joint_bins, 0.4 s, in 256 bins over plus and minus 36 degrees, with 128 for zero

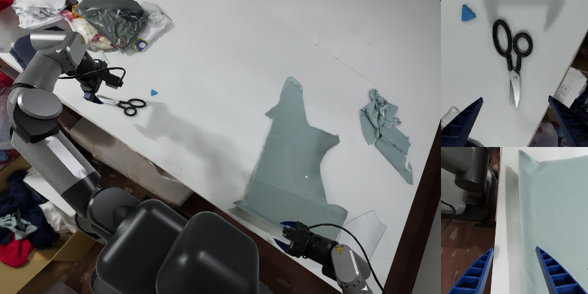R joints -62 -112 80 -114 52 -56 -4, 241 -338 113, -4 41 -91, 100 9 -1, 64. L joints -70 97 -93 -53 -50 -73 14, 308 594 121, 5 -13 -99, -93 -36 0, 101. Camera 124 84 1019, 29 -2 -96, 54 -82 18

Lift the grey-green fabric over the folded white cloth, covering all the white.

120 112 119 121 120 111 131 255 128 128 128 128 128 128 128 254
